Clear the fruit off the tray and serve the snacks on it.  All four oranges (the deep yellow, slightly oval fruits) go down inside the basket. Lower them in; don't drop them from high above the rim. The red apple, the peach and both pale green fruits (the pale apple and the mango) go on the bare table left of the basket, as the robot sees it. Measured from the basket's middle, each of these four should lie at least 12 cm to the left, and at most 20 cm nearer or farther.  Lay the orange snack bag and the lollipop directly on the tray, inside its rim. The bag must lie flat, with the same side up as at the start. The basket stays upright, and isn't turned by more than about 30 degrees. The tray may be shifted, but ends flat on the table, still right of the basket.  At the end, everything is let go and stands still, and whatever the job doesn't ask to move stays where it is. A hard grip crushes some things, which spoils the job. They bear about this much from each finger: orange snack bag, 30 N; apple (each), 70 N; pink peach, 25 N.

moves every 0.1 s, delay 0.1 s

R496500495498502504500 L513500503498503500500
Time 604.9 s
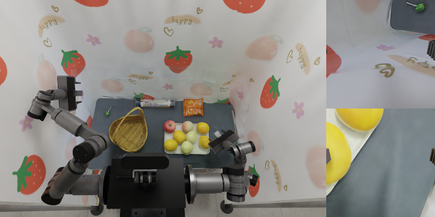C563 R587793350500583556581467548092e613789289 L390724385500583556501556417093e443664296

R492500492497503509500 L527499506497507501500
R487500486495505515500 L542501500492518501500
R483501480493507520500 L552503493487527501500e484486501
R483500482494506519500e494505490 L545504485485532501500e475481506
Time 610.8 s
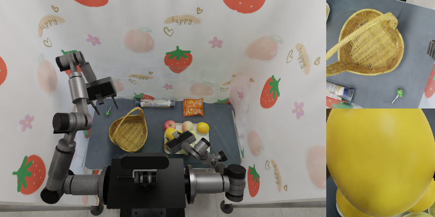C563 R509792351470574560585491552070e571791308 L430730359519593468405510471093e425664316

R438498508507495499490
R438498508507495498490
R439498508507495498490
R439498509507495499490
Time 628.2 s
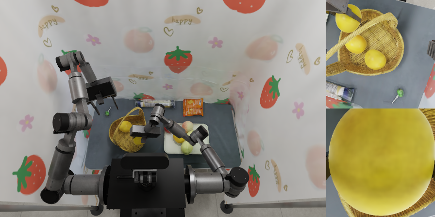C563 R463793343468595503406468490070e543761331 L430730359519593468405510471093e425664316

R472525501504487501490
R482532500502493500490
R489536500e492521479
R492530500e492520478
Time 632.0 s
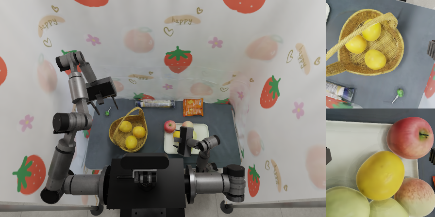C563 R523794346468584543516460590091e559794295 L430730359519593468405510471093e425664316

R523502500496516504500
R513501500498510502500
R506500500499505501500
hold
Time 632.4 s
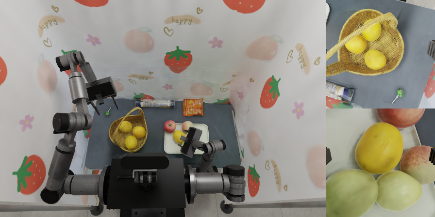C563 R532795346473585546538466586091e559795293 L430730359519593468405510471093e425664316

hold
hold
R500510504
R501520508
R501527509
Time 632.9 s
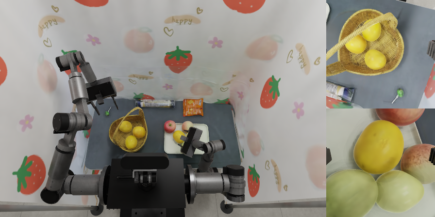C563 R532799347473585546539466586091e561796288 L430730359519593468405510471093e425664316

R500530510
R499526509
R498521508
R497518508
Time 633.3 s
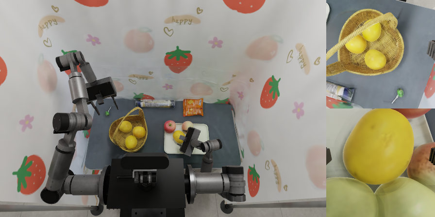C563 R532809351473585546539466586091e565799278 L430730359519593468405510471093e425664316

R496518508
R495516508
R496514507e507501496
R498507504500500500460e506501499
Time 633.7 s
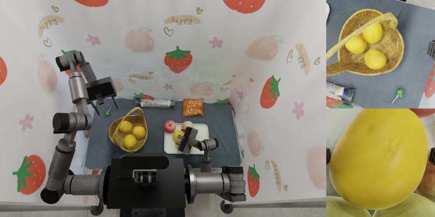C563 R530816355473585546539466586091e567800274 L430730359519593468405510471093e425664316

R500502501500499500460
R500500500500500500460
R500500500500500500460
R500500500500500500460
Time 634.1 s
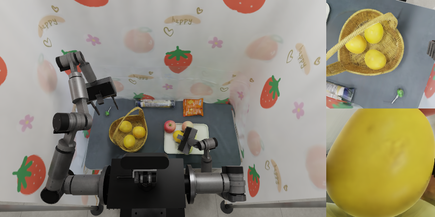C563 R530817355473585545538466586074e568800274 L430730359519593468405510471093e425664316

R500500500500500500460
hold
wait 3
R501488498
R502476497
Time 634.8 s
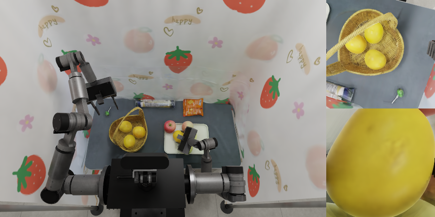C563 R530816354474586545538467586074e567799277 L430730359519593468405510471093e425664316

R502464496
R503455495
R492455496501498502490
R482458497500497504490
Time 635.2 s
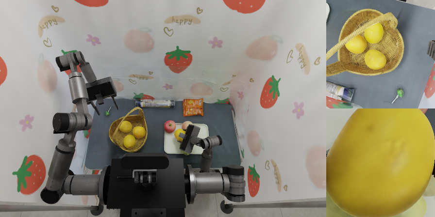C563 R530801352473585544537467587074e562796289 L430730359519593468405510471093e425664316

R461475499498494507490
R443490502498491509490
R439497501497491509490e478495495
R440499501497491510490e482495494
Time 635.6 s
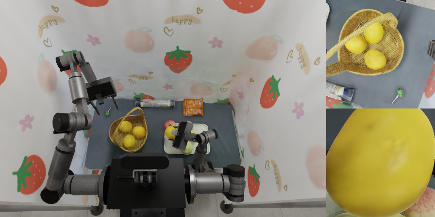C563 R509792352458583537531475592074e550791297 L430730359519593468405510471093e425664316

R440499502497490510490
R439499501497490510490
R439499501497491510490
R439499501497491510490
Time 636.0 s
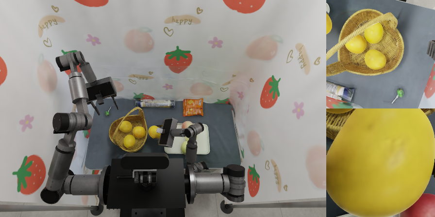C563 R482792353441576526521483596074e542788294 L430730359519593468405510471093e425664316

R439498501497491510490
R440498501497491510490
R440498501497491510490e490490510
R440499501497491510490e492489514
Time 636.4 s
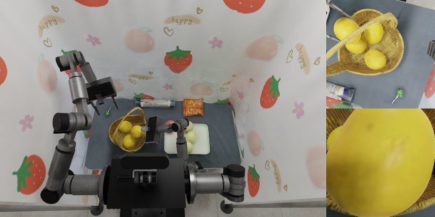C563 R455792354427567513509490599074e535784294 L430730359519593468405510471093e425664316

R451507502498493507490
R460514502498496504490
R469521502
R475525502
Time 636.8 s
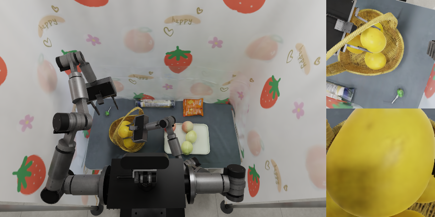C563 R437798355422562506503494600074e532781297 L430730359519593468405510471093e425664316

R482520502e504501504
R487514501e506502506
R490513501
R491511501
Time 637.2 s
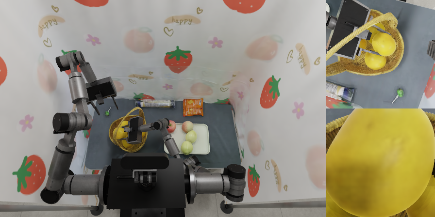C563 R430804355421561507503494600074e532781297 L430730359519593468405510471093e425664316

R496506500501500500516
R500502499501499500516
R500501499500499500512
hold
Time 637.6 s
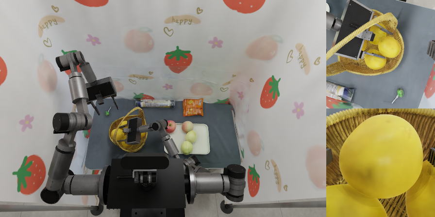C563 R429806355421561507502493600088e532781297 L430730359519593468405510471093e425664316

hold
hold
hold
hold
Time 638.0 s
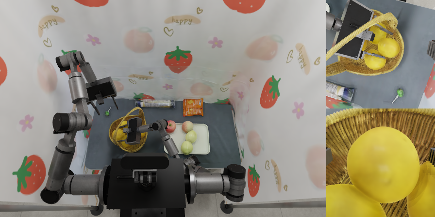C563 R429806355421561506502493600089e532781297 L430730359519593468405510471093e425664316

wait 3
R508490500
R516481499
R529472498499503499500
R540466497498505499500
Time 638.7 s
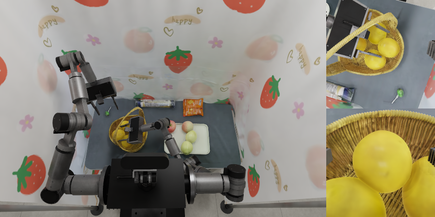C563 R434800355421561507503493600089e533782297 L430730359519593468405510471093e425664316

R550477498497511497500e517513496
R557488498495517495500e518515491
R560496498494521495500
R561502498493524495500
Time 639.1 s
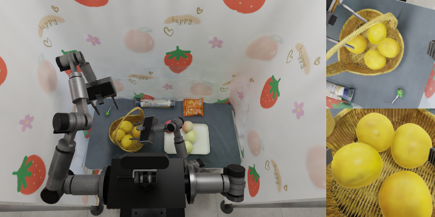C563 R456791354427566518523499597089e539786295 L430730359519593468405510471093e425664316

R561504497493524494500
R560503497493523494500
R560503498493523494500
R561503498493524494500
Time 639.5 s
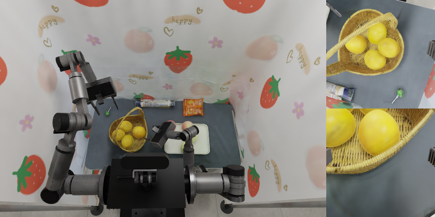C563 R487792353446576536561506579089e543790289 L430730359519593468405510471093e425664316

R561502497492524495500
R561502498492524495500
R561502498493524494500e512500516
R561502497493524494500e514500520
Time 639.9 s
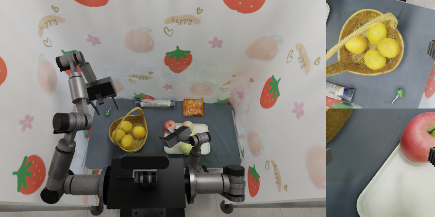C563 R510793352465583542583508555089e545790291 L430730359519593468405510471093e425664316

R561502498493524494500
R561501498493524494500
R556501498494522495500
R551501498494520496500
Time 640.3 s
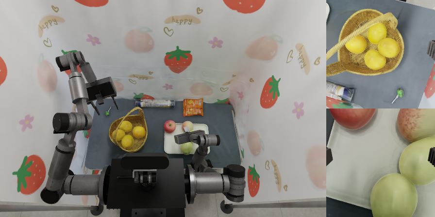C563 R540794351490591541599503517089e552789301 L430730359519593468405510471093e425664316

R535501498496514497500
R522500499498509498500e501498504
R510500500499504499500e495498500
hold
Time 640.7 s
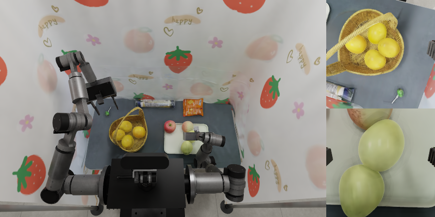C563 R551794350500593538600500501089e555789305 L430730359519593468405510471093e425664316

hold
hold
R500511500
R501521501
R500528502
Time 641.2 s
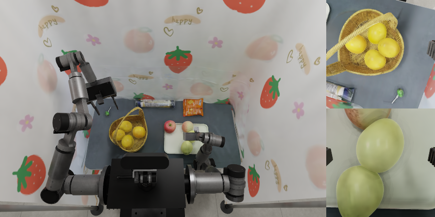C563 R551799351500592538600500501089e555791299 L430730359519593468405510471093e425664316

R500531503
R500527503e498508469
R500522504e498505477
R500520506
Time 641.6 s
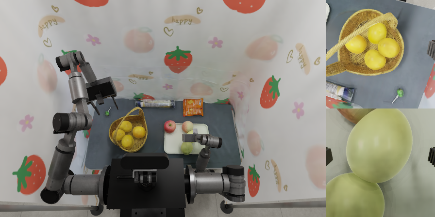C563 R551810353500592538600500501089e555795286 L430730359519593468405510471093e425664316

R500519507
R500517506
R500515505
R501508502499500500460
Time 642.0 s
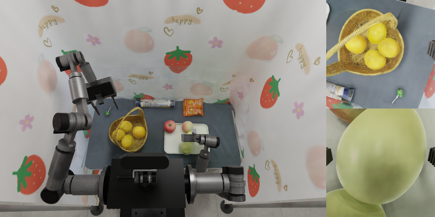C563 R551817355500593538600500501089e556797281 L430730359519593468405510471093e425664316

R501502500499500500460
R500500500500500500460
R499500500500500500460
R500500500500500500460
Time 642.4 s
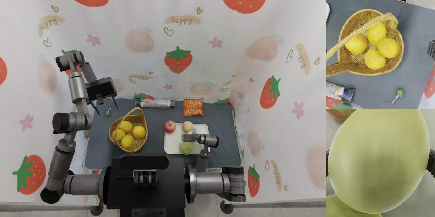C563 R551818356500593537600500501073e556797280 L430730359519593468405510471093e425664316

R500500500500500500460
hold
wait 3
R500487499 L510497507503504494500
R500474497 L519494514507508489500
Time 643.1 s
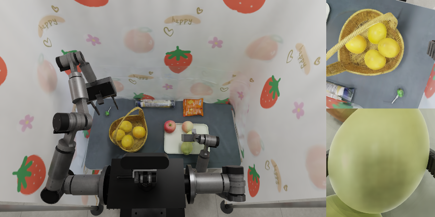C563 R551817355500593537600500501073e556796282 L430729360520593469405512473093e425664317

R499461497 L530490523511513482500
R498453497501500501490 L539487529514518477500
R487451501504498504490 L539488529514518477500
R477452505506497507490 L536488527512516479500
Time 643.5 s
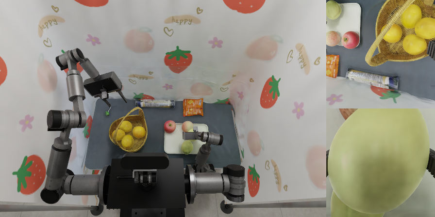C563 R549798354497592538600502502073e552790298 L446724372543588479411545503093e419664320

R464458511508495512490 L525492519508511485500
R453462516510494516490 L515496512505507491500
R448465515511493517490e460483490 L507498506503503496500
R447466516511493517490e463486483
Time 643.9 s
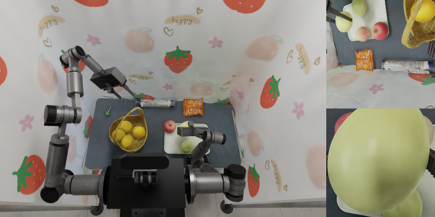C563 R530780360474583550597523512073e541782304 L454722378554582481420557518093e415666324

R446467515511493517490
R447467515511493517490
R447467515511493517490
R447466515511493517490e496503487
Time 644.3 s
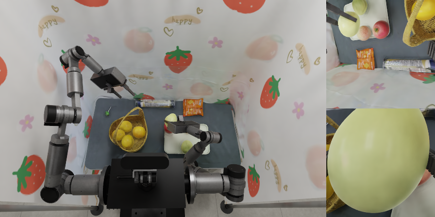C563 R510768366452566558588541526073e530778297 L454722378554582481420557518093e415666324

R448466515510493517490e504508491
R449467516511493516490
R449467515511493517490
R449467514511493517490e507509491
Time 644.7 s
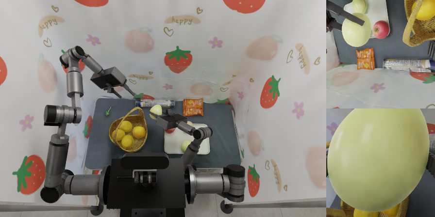C563 R484751374430538560569558544073e528780291 L454722378554582481420557518093e415666324

R452469513510494516490e514512499
R457473513510494514490
R470480509507496510490
R482487505503498507490
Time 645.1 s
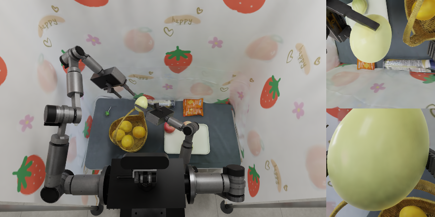C563 R467741378420516558553563557073e530782288 L454722378554582481420557518093e415666324

R491494502502499503490e510505508
R498498500e511506509
hold
hold
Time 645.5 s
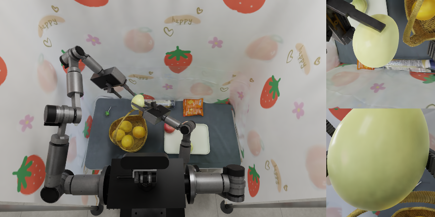C563 R464739379418511557550564559073e532783289 L454722378554582481420557518093e415666324

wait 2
L506507501
L512515503
L516519504
L517521503
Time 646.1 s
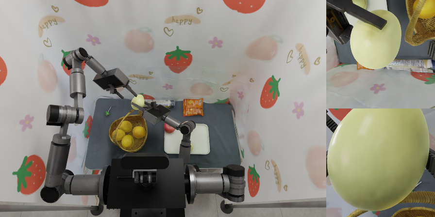C563 R464739379418511557550564559073e532783289 L457726379554582482420557519093e417667324

L515519500
L512516499
L511515497
L510516496
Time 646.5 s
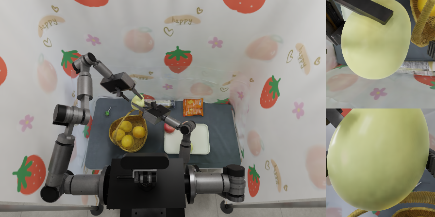C563 R464738379419511557550564559073e532783289 L464734379554582482420557519093e422670324

L509514497
L508512497
L505507498500500500460
L501501500499500500460
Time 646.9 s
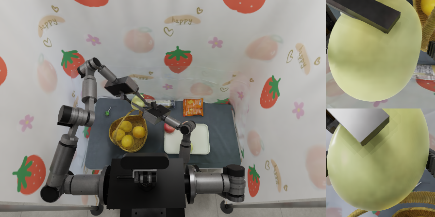C563 R464738379419511557550564559073e532783289 L467739378554582482420557519087e425670323

L500500500499500500460
L500501500500500500460
L500500500500500500460
L500500500500500500460
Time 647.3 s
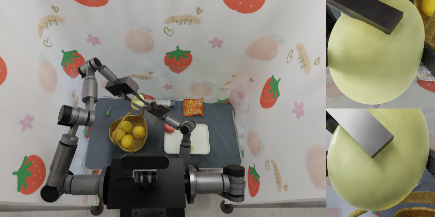C563 R464738379419511557550564559073e532783289 L467739378554582481420557519070e425671323

L500500500500500500460
hold
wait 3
R500500500500500500519
R500500500500500500519
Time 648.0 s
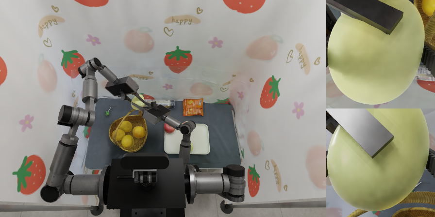C563 R464738379419511557550564559075e532783289 L467739378554582481420557519070e425671323

R500500500499500500515
hold
hold
hold
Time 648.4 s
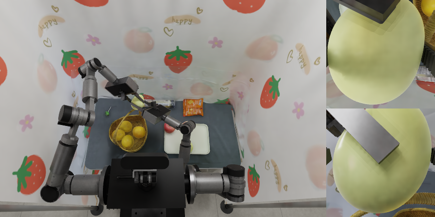C563 R464738379418511557550564559091e532784289 L467740378554582481420557518070e425671324

hold
R510499494 L489499507
R519498487 L479497514
R533500480500500499500 L463490511502503502490
R543502475499500497500e523513504 L451483506504506504490
R548516481497501492500e527511515 L444490501507513509490
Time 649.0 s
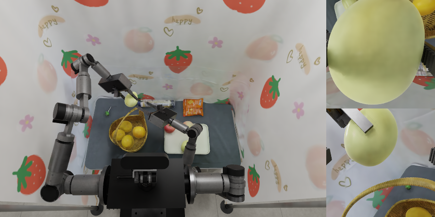C563 R477737371419512557550563559091e537786290 L452735382551584481419554524070e418671327

R550527488496502487500 L440498496510520513490
R548534495494502485500 L438501494512521515490
R545537499494502483500 L438502495512521515490
R545538499494502483500 L442511495512522515490
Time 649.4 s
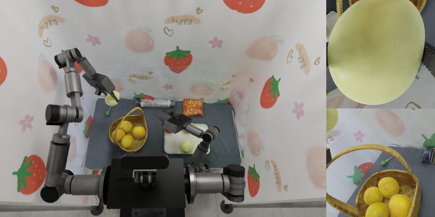C563 R495749367424531557563556554091e547789297 L429735380529594483423533554070e416667324

R546538499494502483500 L444520496513522515490
R546538500494502482500 L454534497512521515490
R546538500494503483500 L464546498511520514490
R546538499494503483500 L477553499509516512490
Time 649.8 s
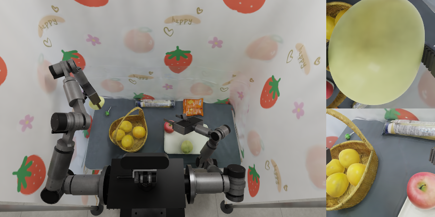C563 R518768367439558555579540546091e562790306 L405751378501600498445502584070e427664315

R546538499493502483500 L486557501508513510490
R547538499493502483500 L490559500507513509490
R547538499494503483500 L491559501507513509490
R542534499495502484500 L493558501506511507490e504509506
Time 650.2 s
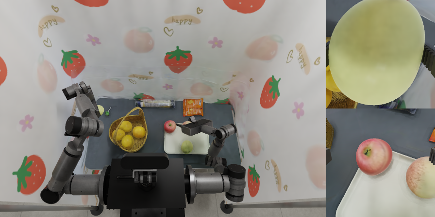C563 R535783367456574551588524541091e574790308 L399773379488599510462486591070e436668313

R538531499495502486500 L494558500505509506490e496508513
R526522499496502490500 L496553499503506504490
R516513499497501494500 L498549500501502502490
R507506500 L500546499
